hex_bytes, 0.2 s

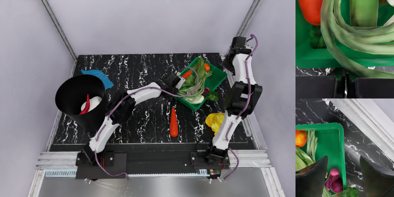R 475 769 654, 43 80 42, 69 1 -72, 59. L 133 908 555, 41 82 40, 70 0 -71, 0. Camera 936, -2 86 52, 100 2 0

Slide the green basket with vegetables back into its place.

8057FF7FD8008008004C982B7EC82F80682B7F3FFF
